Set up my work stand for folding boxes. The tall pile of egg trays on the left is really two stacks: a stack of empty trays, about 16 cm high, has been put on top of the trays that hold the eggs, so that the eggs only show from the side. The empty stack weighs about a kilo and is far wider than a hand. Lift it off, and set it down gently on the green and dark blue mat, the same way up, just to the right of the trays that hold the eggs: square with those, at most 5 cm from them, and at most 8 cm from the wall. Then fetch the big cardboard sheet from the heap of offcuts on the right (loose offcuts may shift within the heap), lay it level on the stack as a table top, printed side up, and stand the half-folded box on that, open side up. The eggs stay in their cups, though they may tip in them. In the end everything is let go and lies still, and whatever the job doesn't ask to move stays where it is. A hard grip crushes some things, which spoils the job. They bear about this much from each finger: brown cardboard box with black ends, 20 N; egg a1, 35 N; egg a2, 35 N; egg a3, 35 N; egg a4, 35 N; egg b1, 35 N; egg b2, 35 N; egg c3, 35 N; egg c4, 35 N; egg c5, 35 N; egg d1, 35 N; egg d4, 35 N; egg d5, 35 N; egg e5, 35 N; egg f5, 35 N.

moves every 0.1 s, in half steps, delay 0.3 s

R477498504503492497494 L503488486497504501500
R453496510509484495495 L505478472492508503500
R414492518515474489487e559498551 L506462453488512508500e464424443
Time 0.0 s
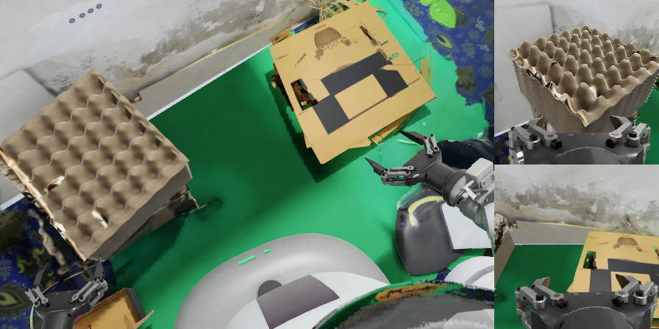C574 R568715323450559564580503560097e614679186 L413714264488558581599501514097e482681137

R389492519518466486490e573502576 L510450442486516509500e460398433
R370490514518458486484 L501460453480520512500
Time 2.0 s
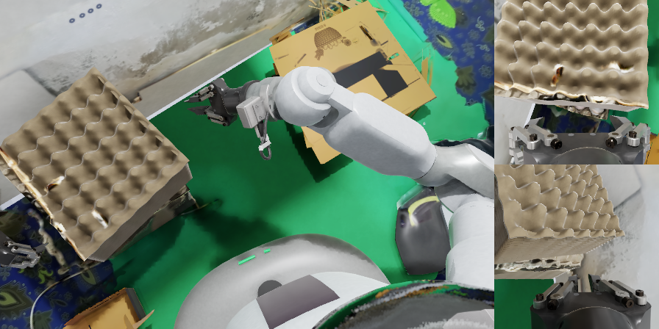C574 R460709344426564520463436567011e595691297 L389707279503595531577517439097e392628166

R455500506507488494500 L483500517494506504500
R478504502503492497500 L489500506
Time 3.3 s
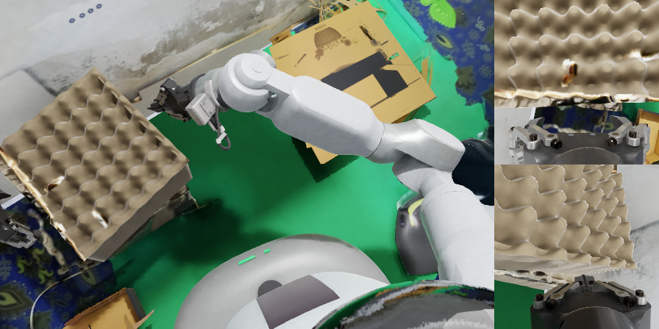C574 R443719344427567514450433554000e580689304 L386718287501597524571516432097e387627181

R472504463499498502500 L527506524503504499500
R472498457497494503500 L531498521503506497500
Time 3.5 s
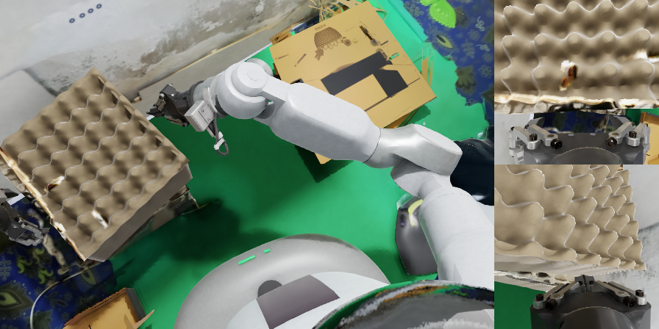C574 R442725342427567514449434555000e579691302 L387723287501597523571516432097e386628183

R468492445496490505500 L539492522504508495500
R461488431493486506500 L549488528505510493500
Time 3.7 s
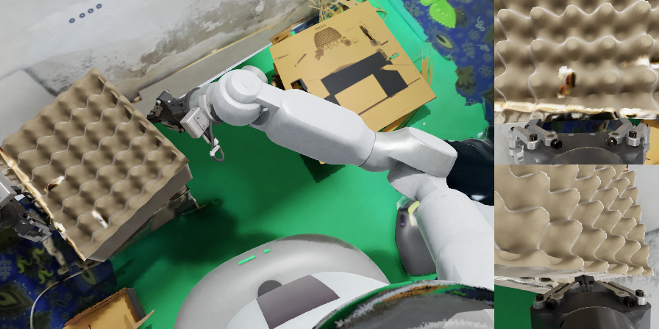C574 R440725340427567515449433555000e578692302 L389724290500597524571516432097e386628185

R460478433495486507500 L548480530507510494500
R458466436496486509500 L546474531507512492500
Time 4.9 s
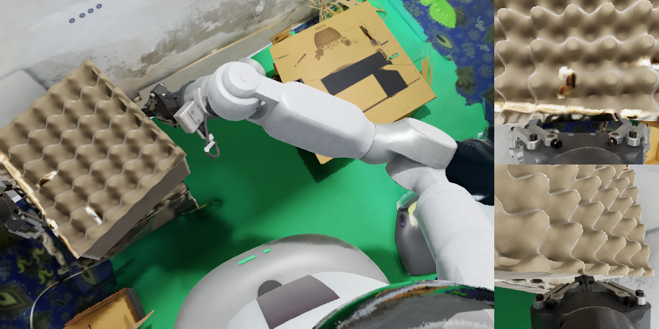C574 R439717341428567516449433555000e577688305 L389715290500597523572516432097e386627184

R462472433494486509500 L544478526507510494500
R462474433494486509500 L544480526507512494500
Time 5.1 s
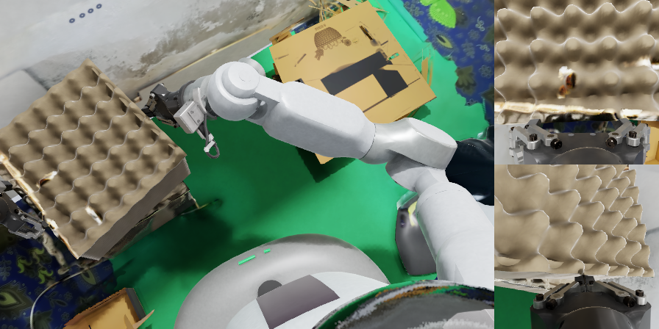C574 R439717341428568516449433555000e577688305 L389715290500597523572516432097e386627184

R483476450494488509500 L556480539506512496500
R502478467494490509500 L568480550506512496500
R517480479497490507500 L576482558506512496500
R518480481497492507500 L570484551504510495500
R522478483497492507500 L576484553503510497500
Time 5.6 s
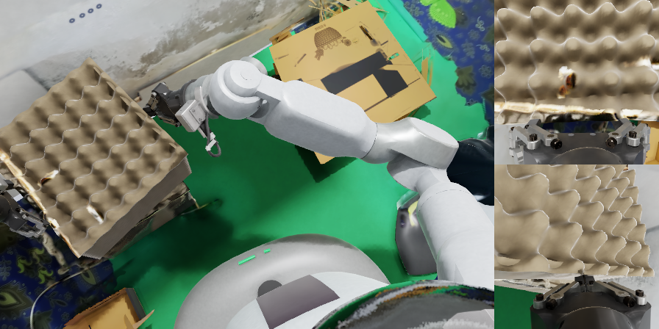C574 R443717343428568516450434556000e580688305 L391715293501597524571516431097e385626187

R526476484497492507500 L579484557503512497500
R529476486497492507500 L581484557505512498500
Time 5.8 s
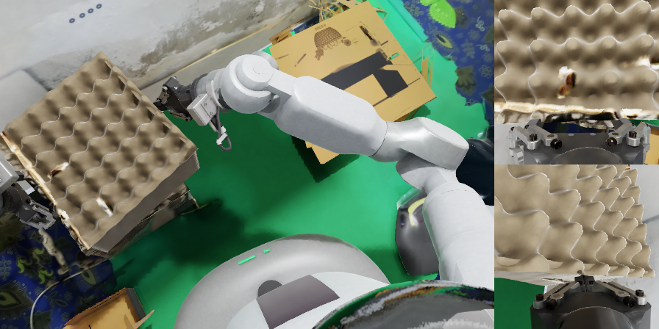C574 R448717347429568517450434556000e584687305 L396716297503597524570516430097e385622192

R529476486497492507500 L583484556504510495500e508448574
R529476488497494507500 L582482558503512497500
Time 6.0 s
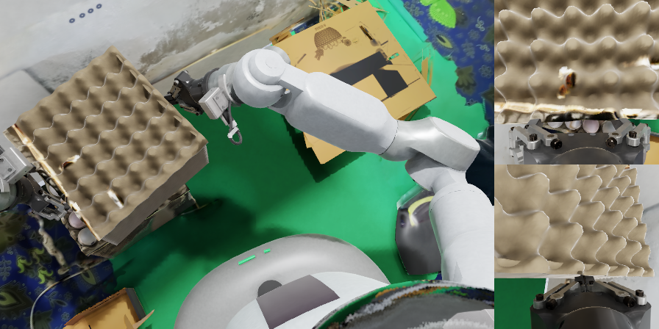C574 R454718350429568518451434557000e588686305 L401715301502597524569516429097e384616199

R528478489497494507500 L582482560503512497500
R527476491496494509500e530504484 L584486559504510495500
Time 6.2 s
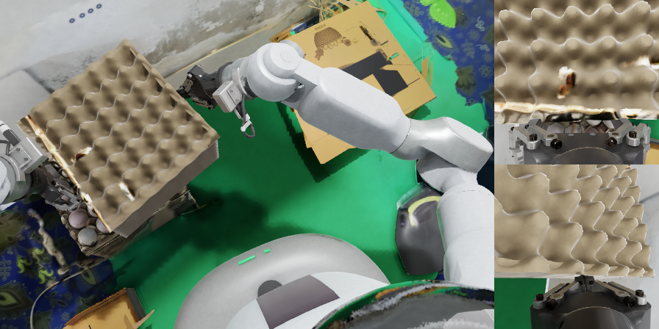C574 R461718354430568519452434558000e593686304 L407716306503597524568515428097e385611206

R525476491496492509500e528504483 L582486558504510495500
R523476492498492510500 L582486558504510495500
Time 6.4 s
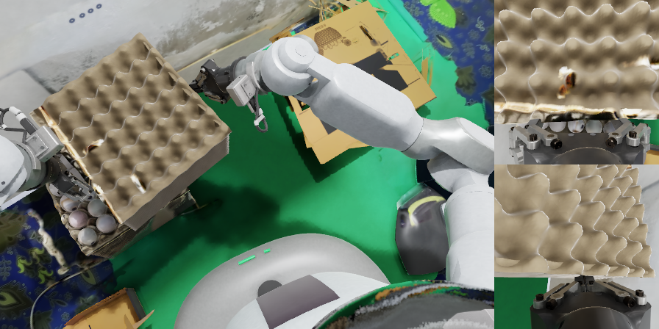C574 R467718358430569520452435559000e598685303 L413716311504597524566516427097e386607213

R498474482499492508500 L560480543506508496500e522466547
R501480481497494507500 L563480542506508496500e524462548
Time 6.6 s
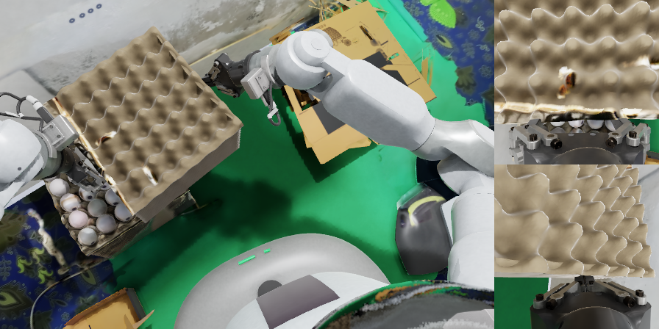C574 R474718361431569521453435560000e602684301 L418717315504597523565515426097e388605220

R513480490497494507500 L575482555507510494500
R530482501497496507500 L590480567507514492500
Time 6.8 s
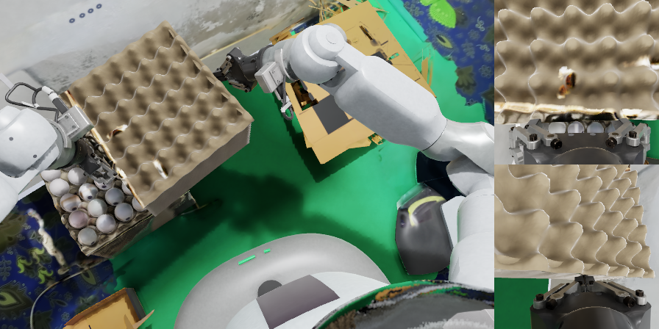C574 R478718364431569522454434560000e605684300 L422716318505597523565515425097e390603226

R503482488497494507500 L566478550507510492500e529470548
R502484490499494508500 L570478551507510492500e536464551
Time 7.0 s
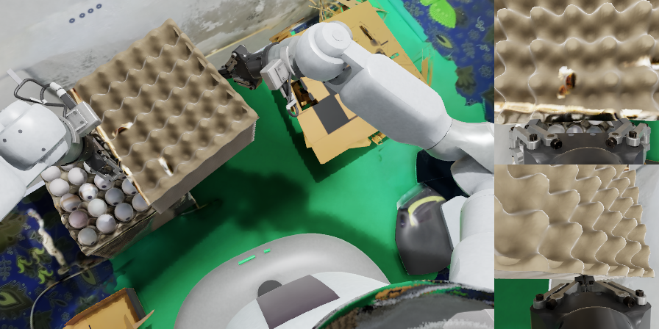C574 R483718366431569522454435560000e607683300 L426717321504597523564515424097e392601231

R511480494499494508500 L579482557507510494500
R526482504497496507500 L594480567507512492500
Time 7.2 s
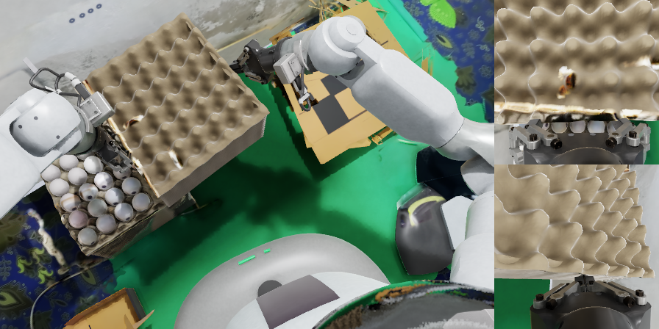C574 R488718369432569523455435561000e610682299 L431717325506597523563514423097e395598236

R502482490499494508500 L571478549507510492500e540472546
R501484492499494508500e506506490 L574480548507510492500e548466549
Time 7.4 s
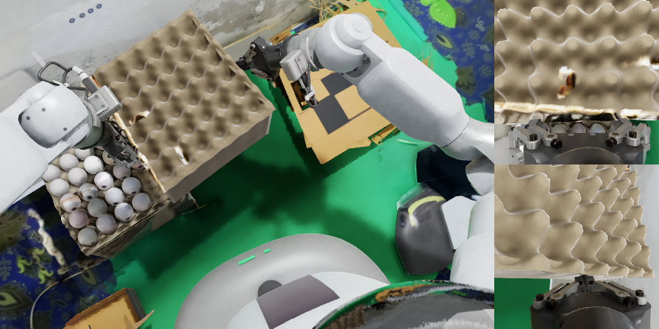C574 R492718371432569524456435561000e613680298 L435717328506597523562514423097e398597242

R510484497498494510500e509504488 L581484556507510494500
R520486508499496508500 L595484565507512492500
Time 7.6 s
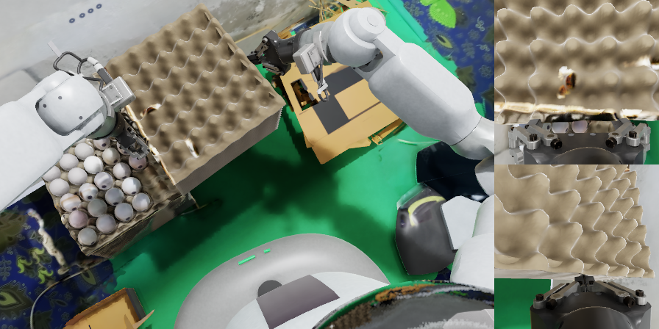C574 R497718374433569525456435562000e615680297 L439717332507597523561514422097e402595247

R515502506499498508500 L592498562507510492500e554494560
R508518501498496510500 L590516557506510491500e561496565
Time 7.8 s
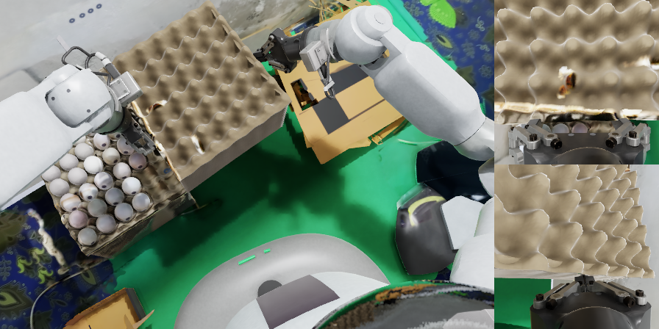C574 R502718376433569525457435562000e617679296 L443718335506597522559514421097e406593252

R491514486496494509500 L570512540506510491500
R472522478498492510500 L555522530506508490500
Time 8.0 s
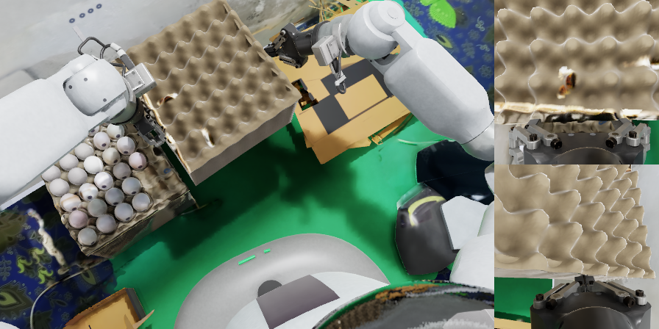C574 R508719380433569528458435563000e619678295 L448719340507597523558515420097e411593258

R459536478500492511500 L548542525506506491500e527520534
R462550472497492507500 L551546522506506491500e532518538
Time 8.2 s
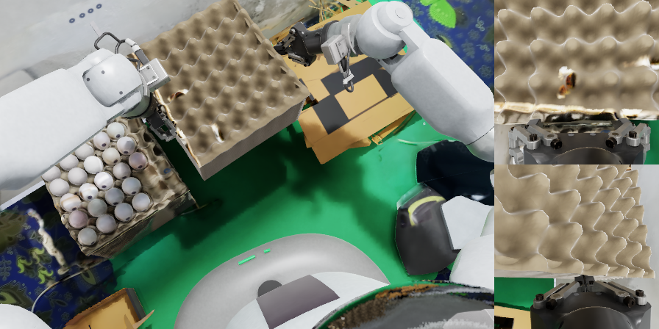C574 R512724382434570527458436564000e620678294 L452723342507597522557514419097e414594262

R454550469496490509500 L547546518505506493500
R447550471500490511500 L546550520506504491500
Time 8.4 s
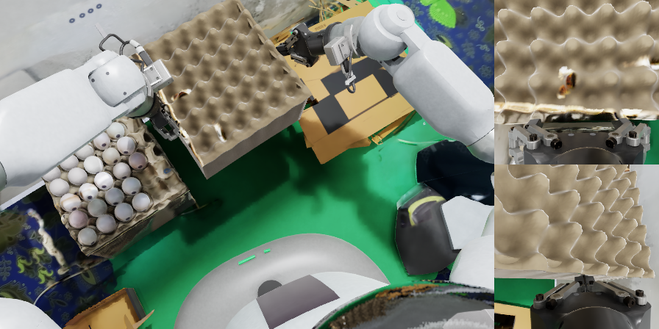C574 R513728383434569528459435564000e620679293 L453728343508597523557514419097e416596265

R449558467498492510500e471538486 L548554519506506491500
R447558464496492509500e469538486 L548554519506506491500
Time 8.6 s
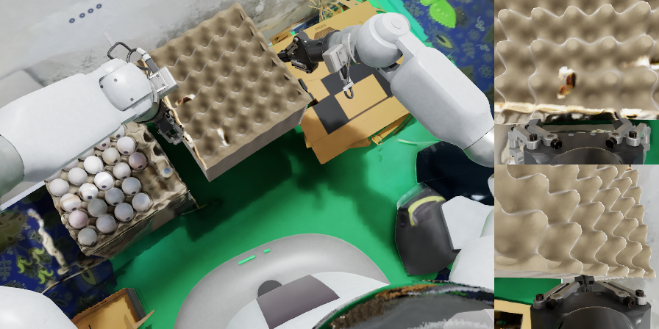C574 R513735383434569528459435564000e619681292 L453735344508597523557515419097e418599268

R443552469497492512500 L549554523506506491500
R441550470499490513500 L548552525506506490500
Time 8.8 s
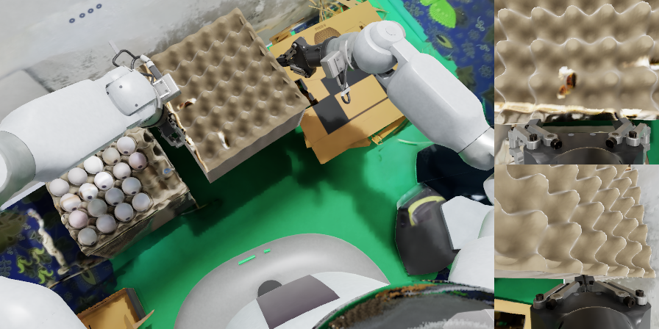C574 R513743383434570528458435564000e618684291 L453742343508597523557514419097e419604271

R442554467498490510500 L551552524506506490500
R440554466497490512500 L551554522506504491500
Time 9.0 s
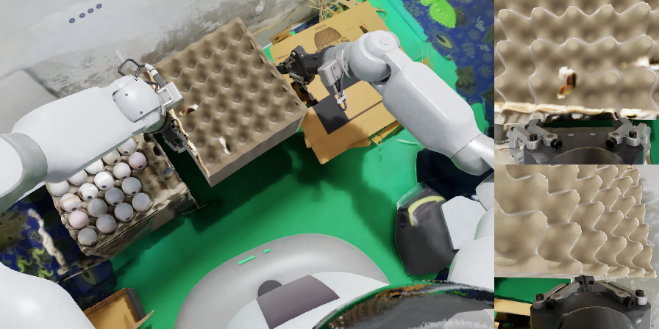C574 R513750383434570528459435564000e615686290 L453750344507597523557515419097e420610273

R440554466497490512500 L553554523506504491500e508564512
R440558466498492510500 L555554524506506490500e505568509
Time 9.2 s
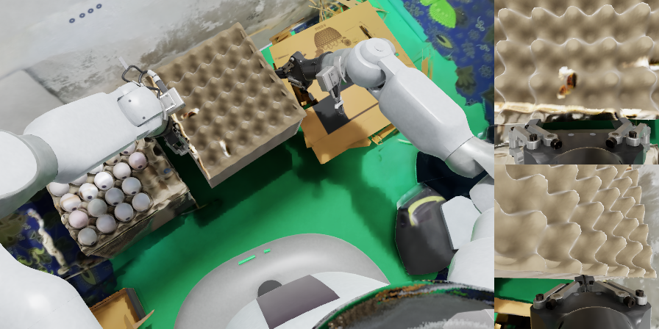C574 R513757383434570528459435564000e613688289 L453757344508597523557514419097e421615275

R438550467497492512500 L557546524507504488500
R436536466497490512500 L556534526506504490500
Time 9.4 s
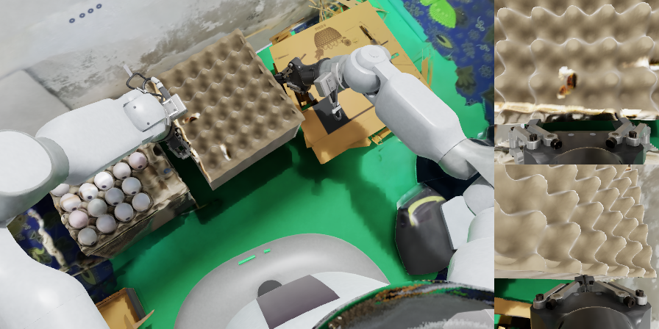C574 R513765383434570528459435564000e611690289 L453765344507597523556515419097e421622276

R439526470498490510500 L559524530506506490500
R436514471497492512500 L558514533508506490500
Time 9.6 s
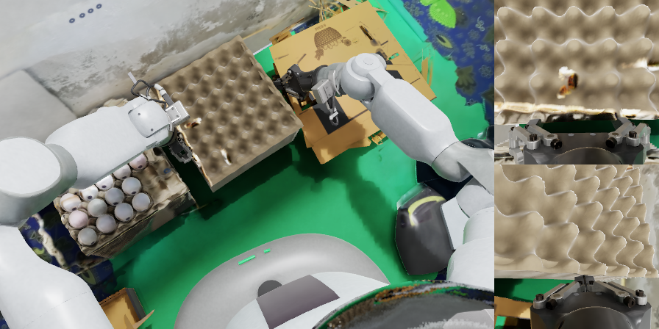C574 R513772383434569528459435564000e609691289 L453772343508597522557514419097e422628276

R433506467499490513500 L556510528508504490500e508530501
R431500467500490511500 L556502526506504490500e504524500
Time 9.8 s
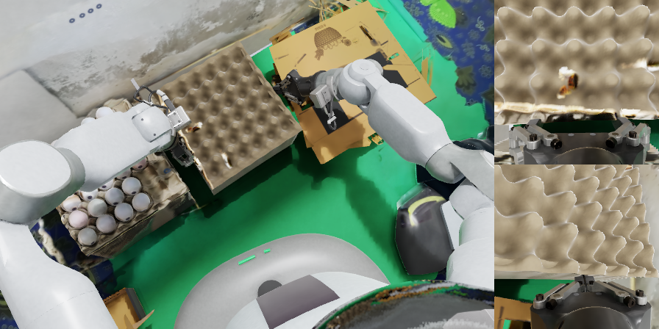C574 R513777383434570528459435564000e606693289 L453777343508597522557514419097e423632277

R431494469497490512500 L558496527507504488500
R433496467497490512500 L558496527507504488500
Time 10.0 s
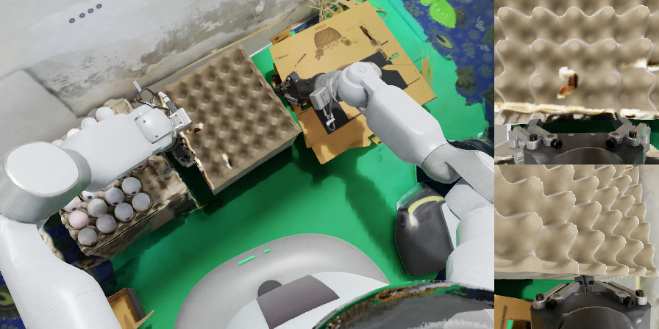C574 R513780383434570528459435564000e605693289 L453780343507597523556515419097e423635277

R435496464497490512500 L560496523507504488500
R435494462498488510500 L560492521504504489500
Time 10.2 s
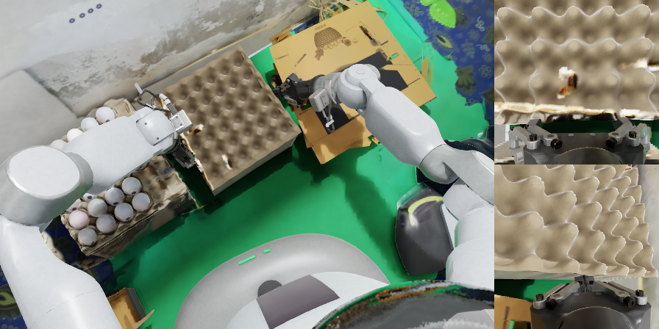C574 R513781383434569529459435564000e604694290 L453782344507597523557515419097e423638276

R437492463498488510500 L560488523506506490500
R436494460498488510500 L558490521506504490500
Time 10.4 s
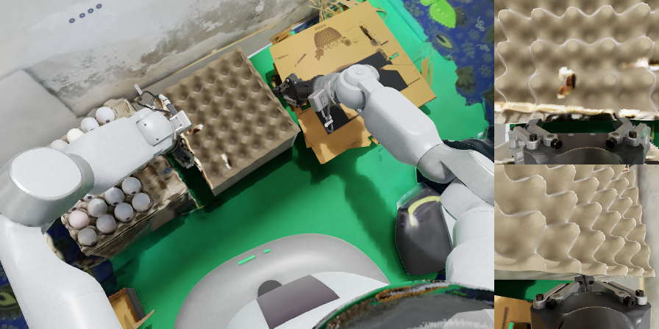C574 R513783383434569529460435565000e603694290 L453783344508597523557515419097e423639276

R440496457496490509500 L557490518506504490500
R440498455497490507500 L558490516504506489500
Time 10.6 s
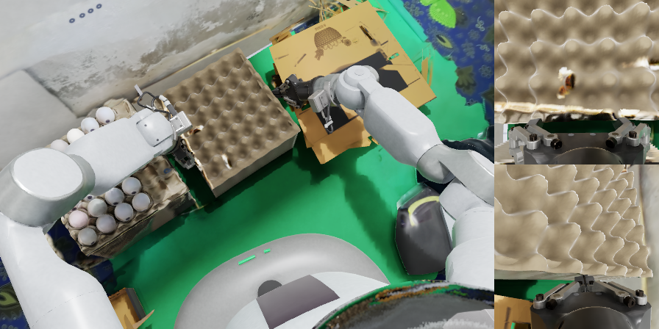C574 R513783383434569528459435564000e603694290 L453783344508597523557514419097e424639276

R440498455497490507500 L558490516504506489500
R440498455496490509500 L558490516504504491500
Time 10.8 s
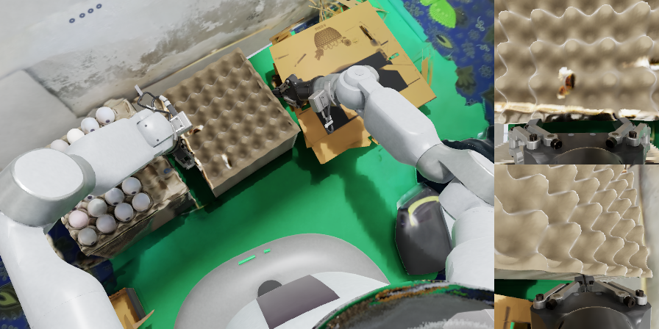C574 R513783384434569529459435564000e603694290 L453783344508597523557515419097e424639276

R440496455496490509500 L558488516504504491500
R440496455494490509500 L558488516504506489500
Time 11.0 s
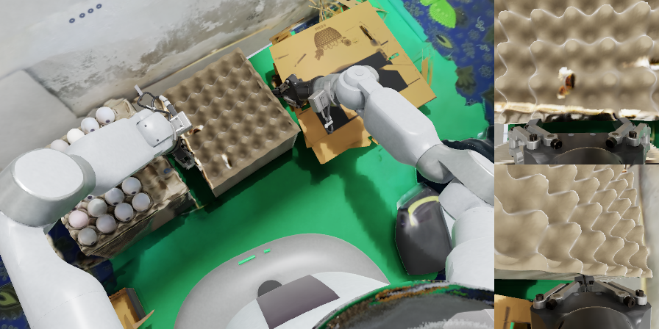C574 R513783384434569529459435564000e603694290 L453783344508597523557514419097e424639276

R440496455495488507500 L558488516504506489500
R440496455497488507500 L558488516506504490500
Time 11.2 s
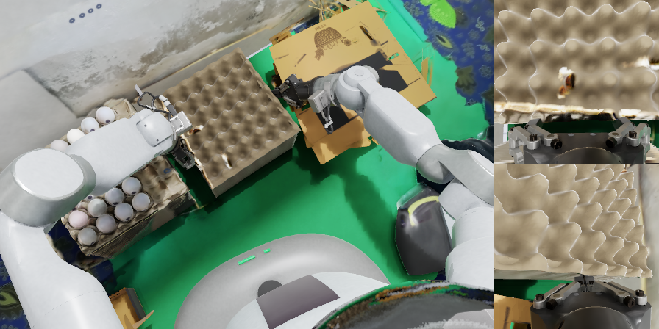C574 R513783384434569529460434564000e603694290 L453783344508597523557514419097e424639276

R440496457496490509500 L558488516506504490500
R440496455496490509500 L558488516504506489500
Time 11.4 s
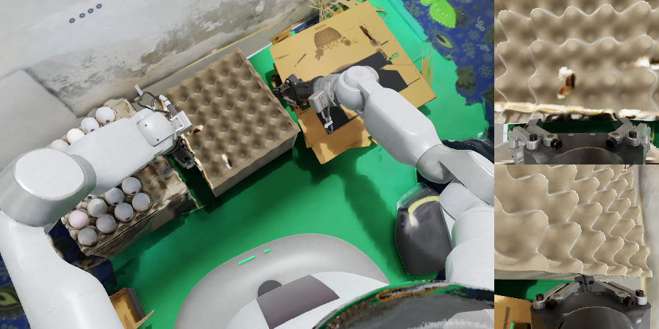C574 R513783384434569529459435564000e603694290 L453784344508597523557514419097e424639276

R440496455496490509500 L558488516504506489500
R440496455496490509500 L558488516504504489500
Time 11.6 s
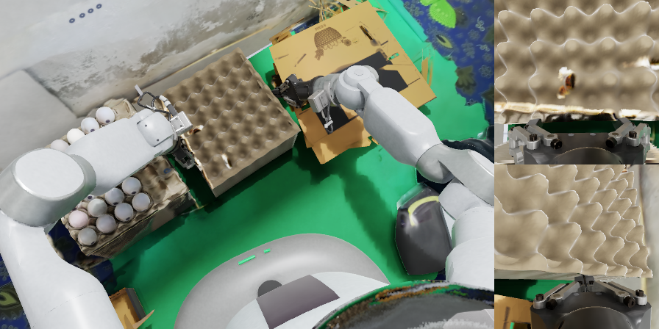C574 R513783384434569529459435564000e603694290 L453784344508597523557515419097e424639276

R442496456496490509500 L558488516504504491500
R440496455494488509500 L558488516504504491500
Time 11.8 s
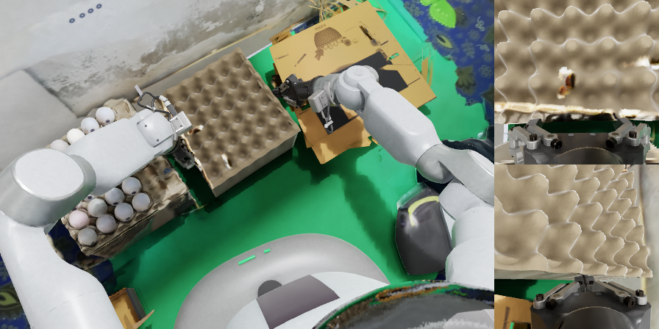C574 R513783384434569529459435564000e603694290 L453784344508597523557514419097e424639276

R462496472498492506500 L541490512503504493500
R484496487499496502500 L522492509502502494500
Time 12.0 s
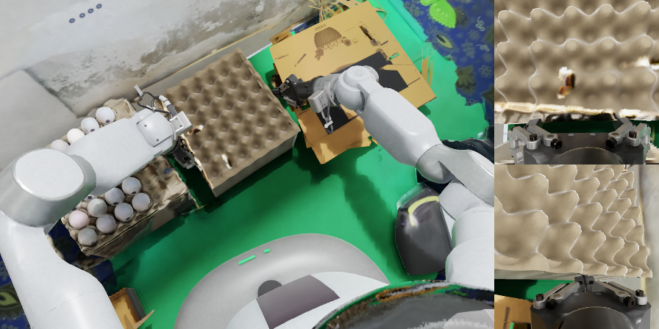C574 R513783384434569529460434564000e603694290 L453784344508597523557514419097e424639276

R496498494499498502500 L508496501501502496500
R506498502500500500500 L493498491500500500500
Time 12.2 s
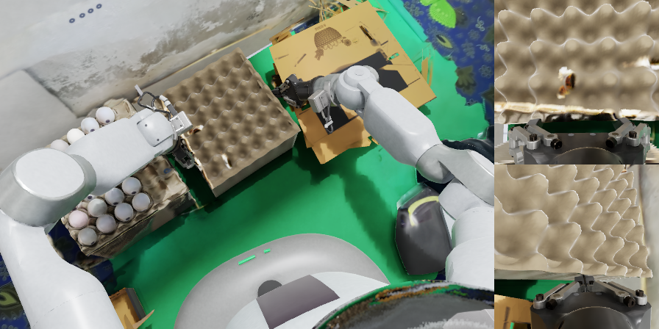C574 R513783384434569529459435564000e603694290 L453784344508597523557514419097e424639276

R504498501 L493468491
L492442493
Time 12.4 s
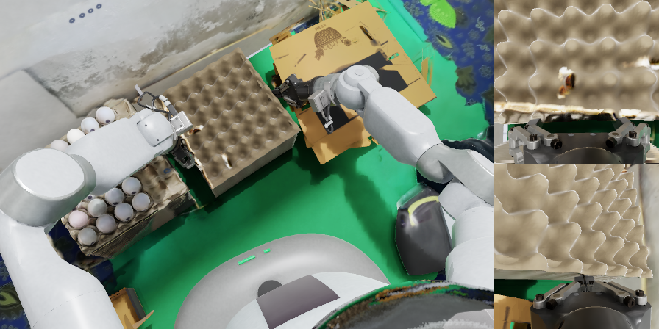C574 R513783383434569528459435564000e603694290 L453784344508597523557514419097e423639276

L498436499
R493500495 L502436494
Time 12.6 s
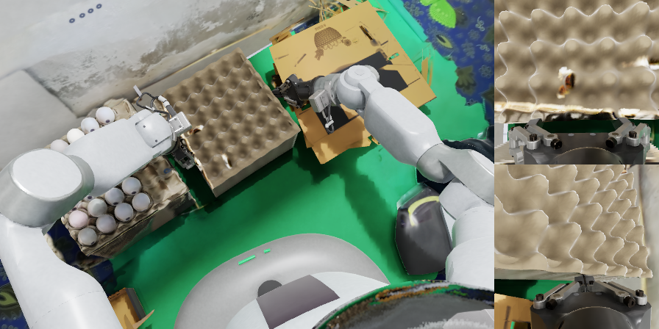C574 R513783383433569528459435564000e603694290 L452781343508597523557514419097e422637276

R485498490 L503432493
R480500486 L501426496
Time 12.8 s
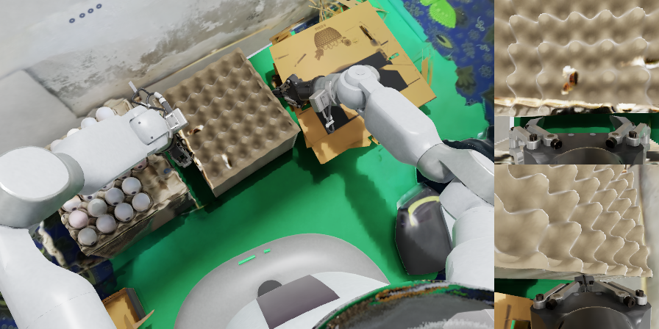C574 R513783383434569528459435564000e603694290 L451774343508597523557515419097e420631275

R481500484 L504452495
R475500482 L506452490
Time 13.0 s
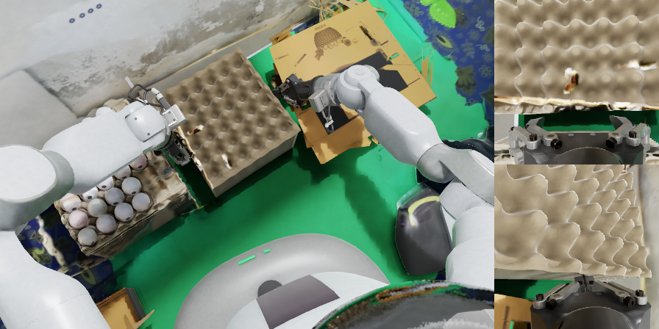C574 R513783384434569529460435564000e603694290 L451767343508597523557515419097e418626273

R474502479 L505440481
R472502478 L505432487
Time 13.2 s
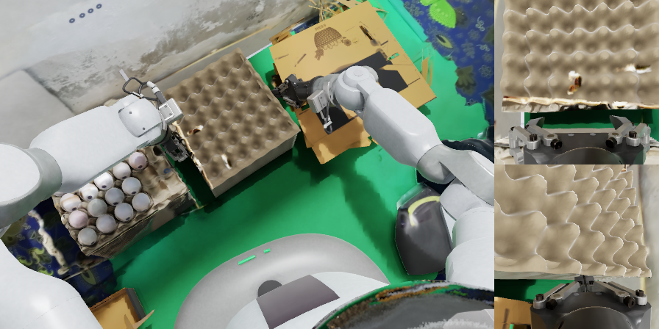C574 R512782383434569530460435564000e603694289 L451761343508597524557515419097e416621272

R475500482 L509454488
R479500483 L509466482e506456496
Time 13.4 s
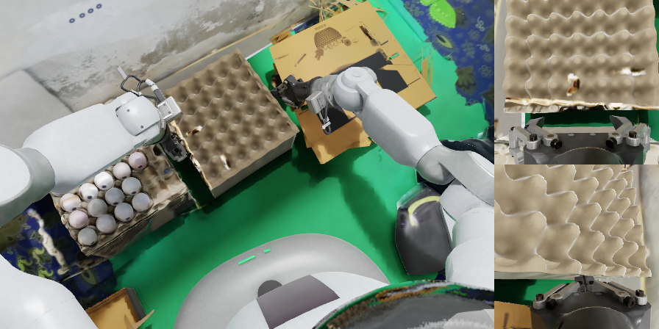C574 R511783382434569530460435564000e603694289 L450756342507597523557515419097e415617270

R482500485 L505470476e509452495
R482502485 L502472479
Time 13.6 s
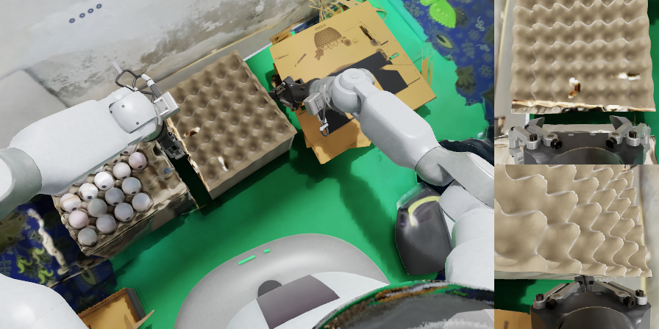C574 R510783382434569529460435564000e603694289 L451750341508597523557515419097e414612269

R482502486 L503480482
R484502487 L502484484
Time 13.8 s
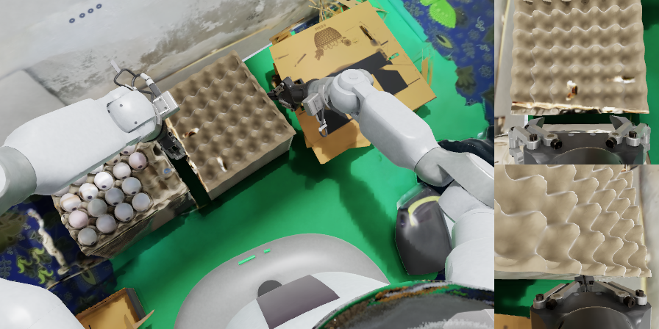C574 R509782381434569530460435564000e603695289 L451747339508597523557515419097e414608268

R484502487 L501486487e513470501
R484502487 L500488489e517468505
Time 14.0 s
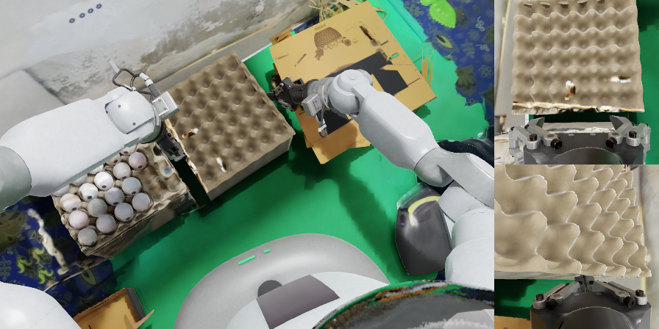C574 R509782381434569530460435564000e603695288 L452745337508597523557514419097e414606267

R484502485 L499490491
R484500485 L499492491
